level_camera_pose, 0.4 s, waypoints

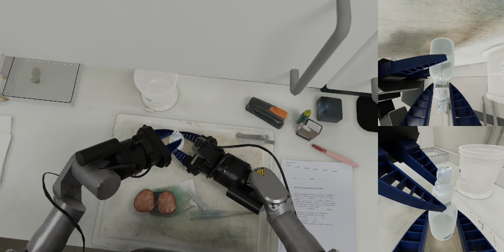R -38 940 252, -80 27 54, 56 0 83, 41. L -39 887 250, 64 60 48, -62 4 78, 27. Camera 986, 0 95 30, 100 0 0
R490735313420527554556500583041 L490722313564560548438504578027

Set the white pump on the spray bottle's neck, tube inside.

R491736313421528554556500583030 L490723312564561548437504578014
